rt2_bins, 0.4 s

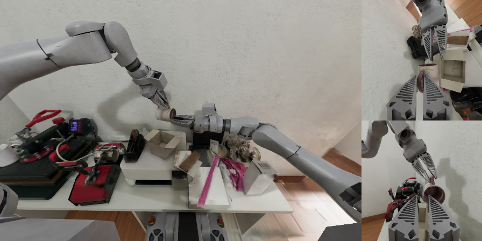R 370 67 394, 34 93 -10, 94 -34 0, 33. L 432 120 453, 45 -33 -83, -76 35 -55, 20. Base. Camera -115 25 703, 84 2 -54, 1 -100 -1

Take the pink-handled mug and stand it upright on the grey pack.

0 128 128 128 128 128 128 183 126 129 121 128 131 129 223 128 128 128
